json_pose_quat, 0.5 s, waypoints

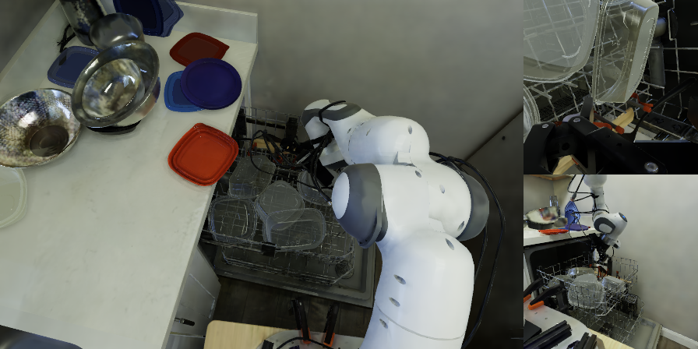R 647 172 -162, 9 62 -78, 29 73 62, 88. Camera 88 197 825, 45 5 -89, 11 -99 0
{"arm": {"position": [0.647, 0.172, -0.162], "rotation": [0.007, -0.152, -0.931, -0.332], "gripper": 0.088}}

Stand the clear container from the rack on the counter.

{"arm": {"position": [0.698, 0.204, -0.278], "rotation": [0.010, -0.153, -0.907, -0.392]}}
